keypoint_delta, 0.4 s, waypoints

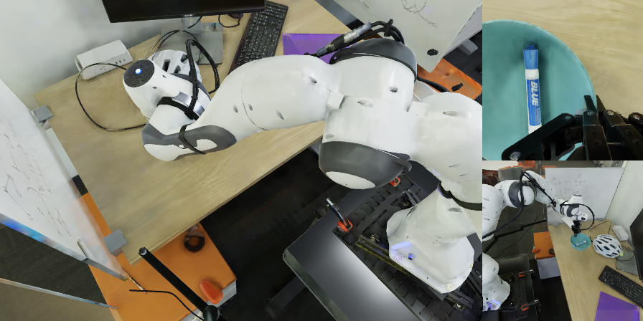R -169 868 518, 11 99 13, -65 17 -74, 4. Camera 987, 1 89 46, 100 -1 0

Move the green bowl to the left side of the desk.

R408542472504499496509499505
